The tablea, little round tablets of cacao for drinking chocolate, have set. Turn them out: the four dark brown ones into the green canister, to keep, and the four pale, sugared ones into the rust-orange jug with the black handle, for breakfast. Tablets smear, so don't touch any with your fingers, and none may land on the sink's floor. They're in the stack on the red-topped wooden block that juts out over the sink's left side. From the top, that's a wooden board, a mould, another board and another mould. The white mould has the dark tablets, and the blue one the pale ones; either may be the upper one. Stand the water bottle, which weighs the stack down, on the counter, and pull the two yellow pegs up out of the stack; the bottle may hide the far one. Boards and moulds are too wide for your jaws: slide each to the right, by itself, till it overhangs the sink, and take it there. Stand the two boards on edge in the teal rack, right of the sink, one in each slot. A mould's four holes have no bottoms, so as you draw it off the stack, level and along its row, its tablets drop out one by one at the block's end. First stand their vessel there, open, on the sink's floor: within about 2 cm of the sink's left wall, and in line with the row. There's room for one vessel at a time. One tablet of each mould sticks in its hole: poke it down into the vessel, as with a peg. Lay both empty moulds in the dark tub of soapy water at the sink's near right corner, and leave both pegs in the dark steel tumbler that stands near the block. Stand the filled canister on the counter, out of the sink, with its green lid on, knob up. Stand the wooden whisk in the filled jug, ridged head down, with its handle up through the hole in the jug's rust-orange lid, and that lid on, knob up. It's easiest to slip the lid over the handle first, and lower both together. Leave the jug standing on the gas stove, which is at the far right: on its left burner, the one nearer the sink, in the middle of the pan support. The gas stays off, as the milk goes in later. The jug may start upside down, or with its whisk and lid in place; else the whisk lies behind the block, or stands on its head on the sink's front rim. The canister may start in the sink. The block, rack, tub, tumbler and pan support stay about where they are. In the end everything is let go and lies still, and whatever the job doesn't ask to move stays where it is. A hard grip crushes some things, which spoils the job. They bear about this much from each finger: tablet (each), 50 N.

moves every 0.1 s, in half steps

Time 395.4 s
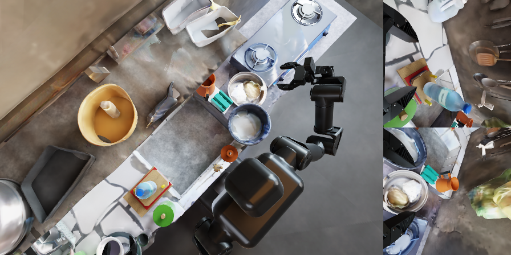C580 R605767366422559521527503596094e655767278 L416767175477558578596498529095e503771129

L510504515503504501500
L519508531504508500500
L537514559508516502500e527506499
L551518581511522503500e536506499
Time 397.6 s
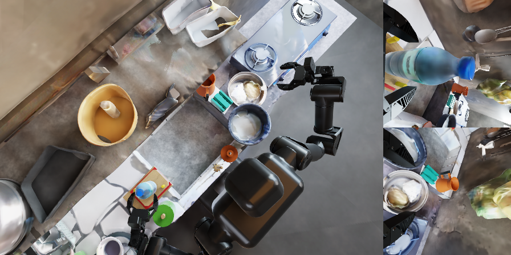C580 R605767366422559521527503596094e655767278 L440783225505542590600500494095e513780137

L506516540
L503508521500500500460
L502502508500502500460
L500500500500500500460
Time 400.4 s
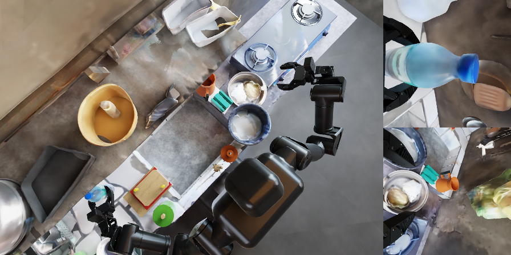C580 R605767366422559521527503596094e655767278 L375797223453542577586500552074e486783156

L485570515
L494548506
L495514503501500502521
L496498500501500502521
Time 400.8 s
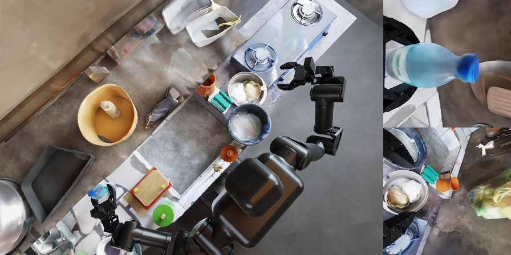C580 R605767366422559521527503596094e655767278 L374806225453542578586500552080e486784159

L497498499500500500519
L499500498500500500510
hold
hold
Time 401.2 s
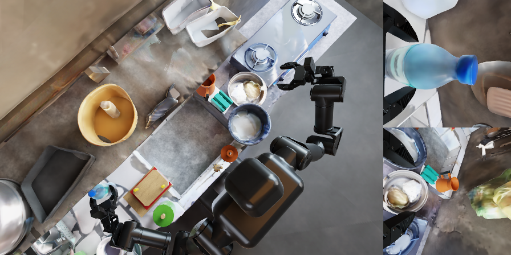C580 R605767366422559521527503596094e655767278 L374806225453542578586500552095e487784158

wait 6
L508490486
L518482470
L536466437
L552454412
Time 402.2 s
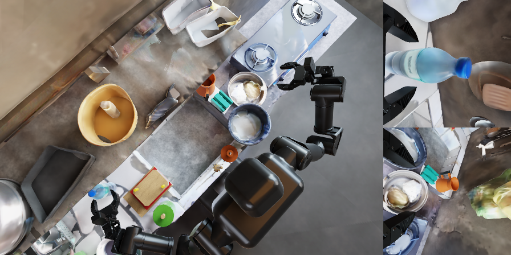C580 R605767366422559521527503596094e655767278 L379801216454542578586499551095e490783152

L581462424487514498487
L606478449475530496487
L617496488465546494470
L620512514459554493476
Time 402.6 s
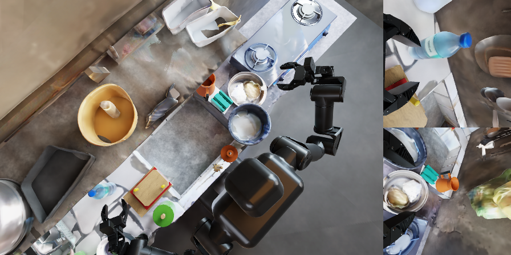C580 R605767366422559521527503596094e655767278 L400797209475557578596503529074e495776138

L616520525460554490467
L611522524463550491478
L582516517471538493479
L558512514479526495488
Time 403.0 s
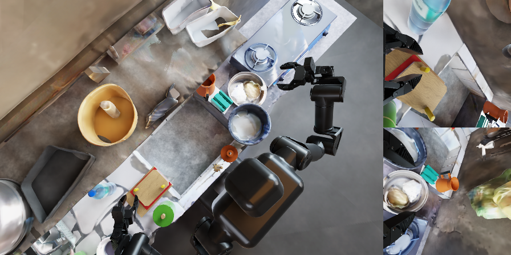C580 R605767366422559521527503596094e655767278 L419800213501575566600501497045e490766129

L526508506490512499494
L511504503
hold
hold
L504510507
